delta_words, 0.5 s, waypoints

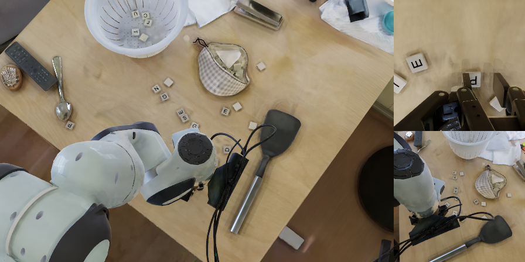R -8 1395 235, 0 100 -2, -46 -2 -89, 31. Camera 1421, 0 97 26, 100 0 0

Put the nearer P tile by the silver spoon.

R right 5 up 3 away 7 tipaway 1 open 1
